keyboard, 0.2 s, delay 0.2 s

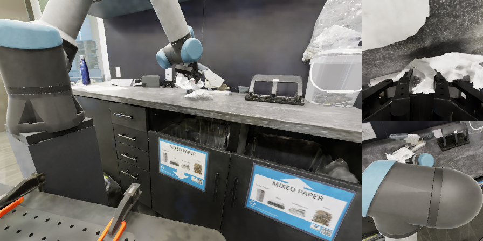R 73 56 898, 21 72 66, -88 -16 45, 29. Camera 150, 1 32 95, 100 -2 0

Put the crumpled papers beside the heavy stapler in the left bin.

> a22 r6 s31 i3 q10 j1 x29
